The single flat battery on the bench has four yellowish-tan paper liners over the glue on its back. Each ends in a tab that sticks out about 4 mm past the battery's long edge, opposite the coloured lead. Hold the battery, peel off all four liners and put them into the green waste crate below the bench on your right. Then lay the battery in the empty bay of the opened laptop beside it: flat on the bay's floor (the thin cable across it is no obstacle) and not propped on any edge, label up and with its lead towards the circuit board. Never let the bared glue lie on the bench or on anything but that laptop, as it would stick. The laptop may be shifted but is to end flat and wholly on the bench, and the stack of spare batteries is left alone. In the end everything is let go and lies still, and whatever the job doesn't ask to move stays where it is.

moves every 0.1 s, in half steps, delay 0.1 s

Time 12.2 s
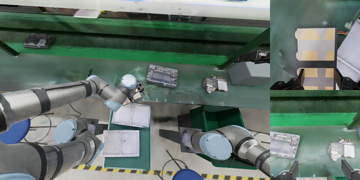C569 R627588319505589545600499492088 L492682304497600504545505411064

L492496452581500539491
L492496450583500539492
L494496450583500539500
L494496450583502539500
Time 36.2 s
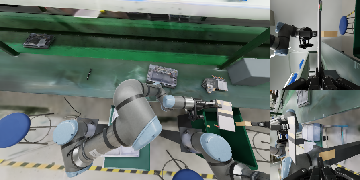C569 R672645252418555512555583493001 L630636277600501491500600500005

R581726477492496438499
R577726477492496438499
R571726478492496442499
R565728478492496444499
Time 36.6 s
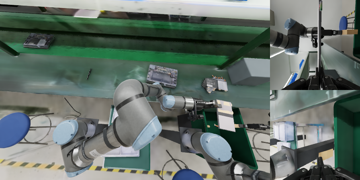C569 R682672249435575508575566492001 L630636277600501491500600500005

R559728480494496450499
R553730482494498452499
R545730483495498458499
R537732485495498460499
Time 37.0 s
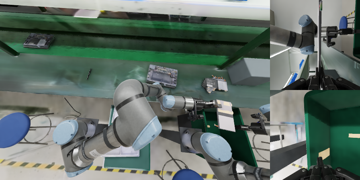C569 R689700247453588505588547492001 L630636277600501491500600500005

R530732487495500464499
R526734487497500466499
R522730487497500468499
R520724487497500470499
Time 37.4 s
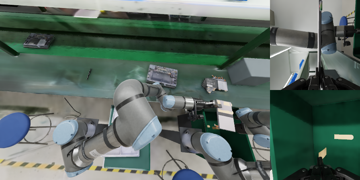C569 R694729245467594503594533491001 L630636277600501491500600500005

R516700491499500478499
R510676492499500482499
R508626496500500490499
R504580498500500494499
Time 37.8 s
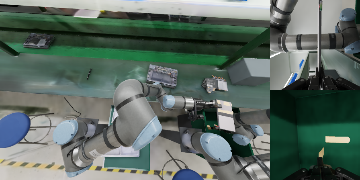C569 R696753244477597502597523491001 L630636277600501491500600500005

R504544500
R502522500
R502510502
R502504502
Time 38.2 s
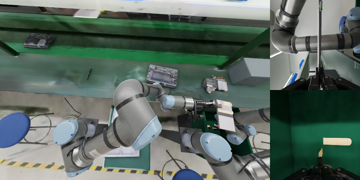C569 R696761244479598502597522491001 L630636277600501491500600500005

hold
hold
hold
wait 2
R500496500500500500516
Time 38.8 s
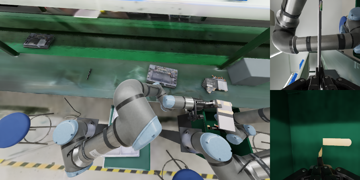C569 R696761244479598502597521491001 L630636277600501491500600500005

R500494500500500500516
R498458502500500504516
R492422502500500508516
R486372504502500514500
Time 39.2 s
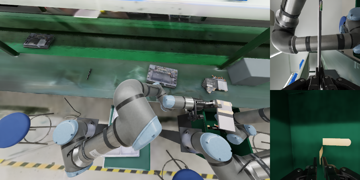C569 R696760244479598502597522491016 L630636277600501491500600500005

R482332505501500520500
R480304507503500524500
R478288507503500526500
R474280509503500526500
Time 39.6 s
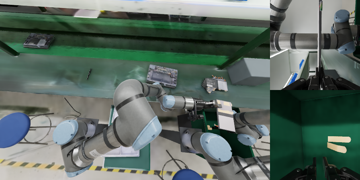C569 R695742245471596503595529491017 L630636277600501491500600500005

R470278509503500528500
R465278515503500530500
R461278519503502534500
R453280524505502538500
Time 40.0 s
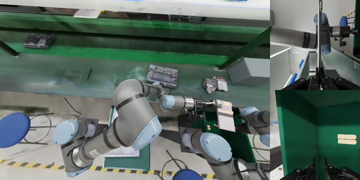C569 R692715246460592504591540491017 L630636277600501491500600500005

R447282530505504542500
R437286538506504546500
R431288544508504550500
R420290549508506554500
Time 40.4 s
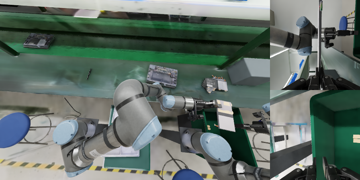C569 R686689250445583506583555491017 L630636277600501491500600500005

R414292555508506558500
R410294559508506560500
R408294563508506562500
R408304561508506560500
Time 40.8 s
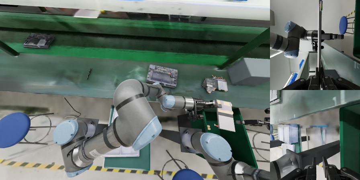C569 R675665256427568510567574492017 L630636277600501491500600500005

R408314561508508558500
R408348553506506548500
R408376547507506540500
R409418537505504526500
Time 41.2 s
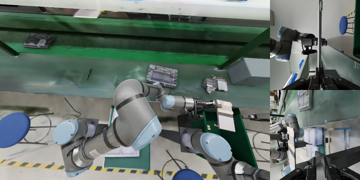C569 R664643263413548514547588493017 L630636277600501491500600500005

R409452529503502516500
R431476518502502510500
R454490510
R474496505
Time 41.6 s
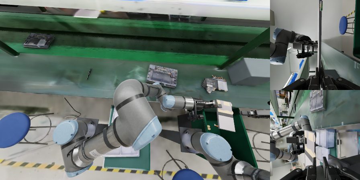C569 R654635267410540515539592494017 L630636277600501491500600500005

R486498504
R494500502
hold
hold
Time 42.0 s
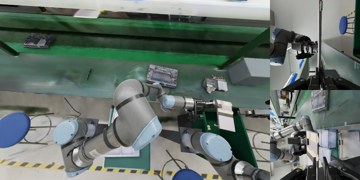C569 R651634268409539516538592494017 L630636277600501491500600500005

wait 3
R480508497502506506500
R460516497504510514500
R454516498504510514500
R454514500504508510500
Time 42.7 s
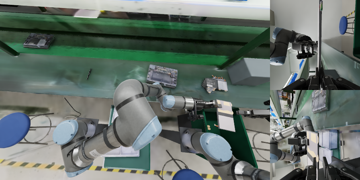C569 R649635268409537517536593493017 L630636277600501491500600500005

R466508501502506506500
R478502501
R488496502
R494492502
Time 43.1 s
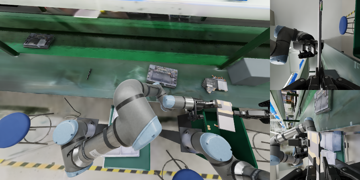C569 R645636268408533521533594493017 L630636277600501491500600500005

R498486500
R498482500
R500478500
R500474500
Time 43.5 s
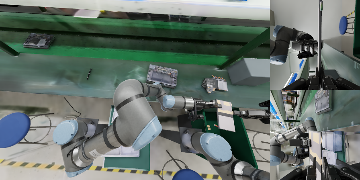C569 R644635268408533521532594493017 L630636277600501491500600500005

R496476502
R492480502
R486486504
R482494505
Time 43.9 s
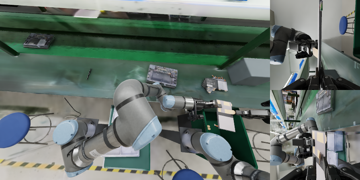C569 R644633268408533521532594493017 L630636277600500491500600500005

R484498505
R486502504
R492506502500500500483
R496508500500500500483
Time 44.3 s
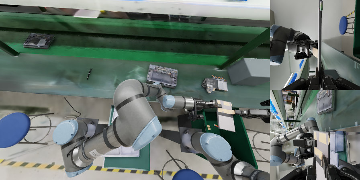C569 R642632268408533521532594493017 L630636277600500491500600500005

R498506500500500500483
R498504500
hold
hold
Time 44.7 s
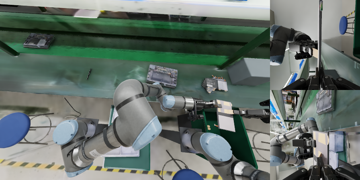C569 R642633268408533521533594493003 L630636277600500491500600500005

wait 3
R500492500
R500484500
R494474502
R488466504
R480462505
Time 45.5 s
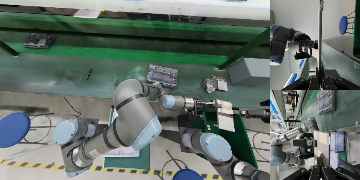C569 R642632268408533521532594493003 L630636277600500491500600500005

R472460507
R472452507
R474444507
R500434500
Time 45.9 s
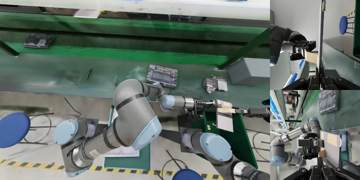C569 R639627269408533521532594493001 L630636277600500491500600500006

R530428493
R585448481
R633470468
R657510459500498492499
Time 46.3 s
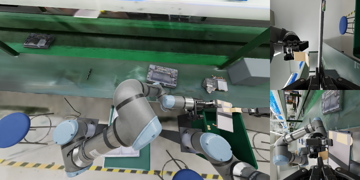C569 R642620268408533521532594493001 L630636277600500491500600500006

R668542452498498488499
R650590445497496476499
R630628440495494464499
R608662438494492454499
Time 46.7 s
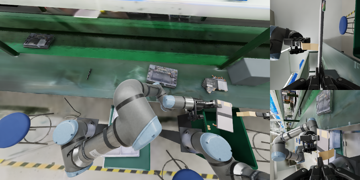C569 R661624263409537520537593493001 L630636277600501491500600500006

R592686437492492448499
R580700435490492444499
R576706434490492442499
R572708434490490442499
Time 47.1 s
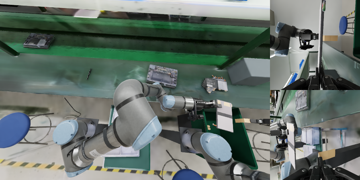C569 R673645256419556515555583492001 L630636277600501491500600500006

R572710436490490442499
R568710440490492444499
R566712442490492444499
R560712448492494448499
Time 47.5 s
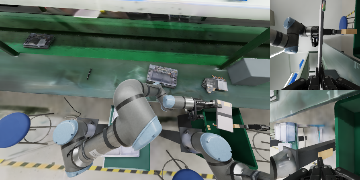C569 R681671248434575510574567491001 L630636277600501491500600500005

R556714452492494450499
R547716460494496454499
R543716463493496458499
R537718471495498462499
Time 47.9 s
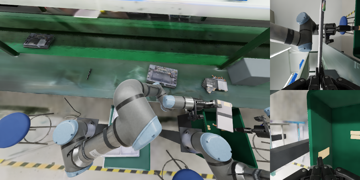C569 R689697242451587505587549491001 L630636277600501491500600500005

R531720475495498466499
R527722481497500468499
R525724485497500468499
R520718487497500470499
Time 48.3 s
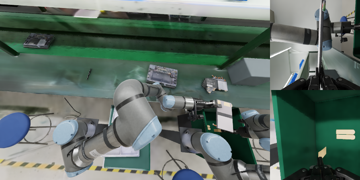C569 R693720240463593504593537491001 L630636277600501491500600500005

R518712489497500472499
R514688490497500478499
R510666492499500484499
R508618496498500490499
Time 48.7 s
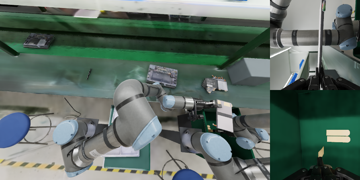C569 R695749238476597502597524491001 L630636277600501491500600500005

R504576498
R502542498
R502520500
R502510500
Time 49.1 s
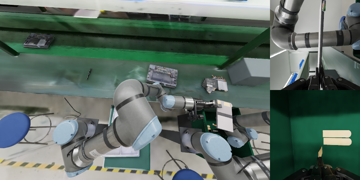C569 R696760237479598502597521491001 L630636277600501491499600500005

hold
hold
hold
R500496500
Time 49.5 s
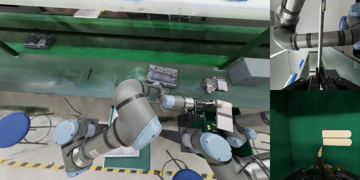C569 R696762237479598502597521491001 L630636277600501491499600500005

R500496500
R500496500
R500496500
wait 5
R500498500500500500517
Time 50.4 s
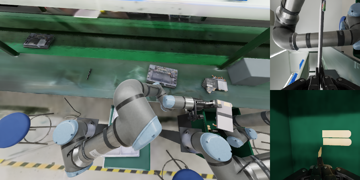C569 R696761237479598502597521491001 L630636277600501491499600500005

R500496500500500500517
R496458502502500504517
R492420504502500510517
R488370506501500516500
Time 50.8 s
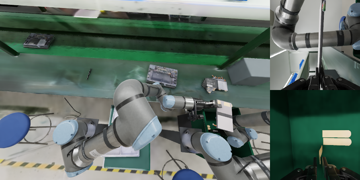C569 R696760238479598502597521491016 L630636277600501491499600500005

R484330507503500520500
R480304509503500522500
R478288509503500524500
R474280509503500526500
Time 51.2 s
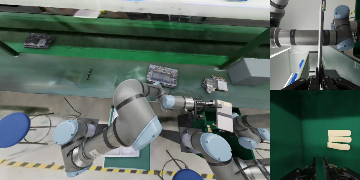C569 R694741239471596503595529491018 L630636277600501491499600500005

R472276511503500528500
R467276517503502532500
R463276523505502534500
R455280531505504538500
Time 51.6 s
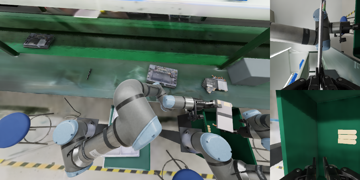C569 R691715240460592504591540491018 L630636277600501491500600500005

R449280536507504542500
R440284546506506546500
R434286552508508550500
R426290562508508554500
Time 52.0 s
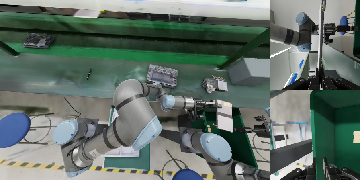C569 R685689244445583507583556491018 L630636277600501491500600500005

R420292567510510558500
R416294571510510560500
R413294575510510560500
R414304573510510558500
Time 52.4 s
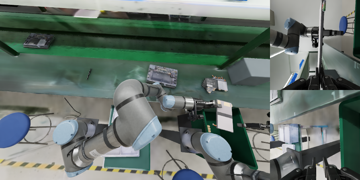C569 R676664252427567512567574491018 L630636277600501491500600500005

R414312573510510556500
R414344565508510546500
R414374557507508538500
R412418545503506526500
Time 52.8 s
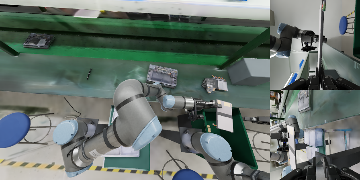C569 R665642261414548518547588492018 L630636277600501491500600500005

R411450535501504516500
R431476524502502510500
R453488514
R474496507
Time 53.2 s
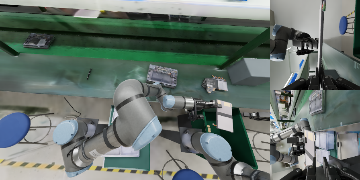C569 R655634265411540520539592492018 L630636277600501491500600500005

R486498504
R494500502
hold
hold
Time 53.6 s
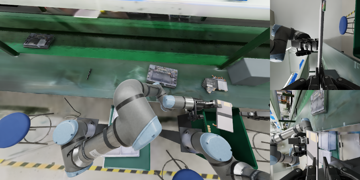C569 R653634266410539521538592492018 L630636277600501491500600500005

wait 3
R493504524502502502500
R486510546504506506500
R478514567506510510500
R473518583508512514500
R472516569506510512500
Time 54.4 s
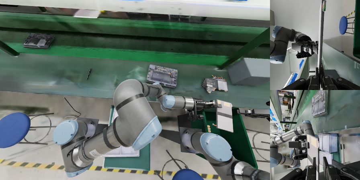C569 R651635270410537523536593493018 L630636277600501491500600500005

R470514551504506508500
R479508531502504504500
R485502516
R492496508
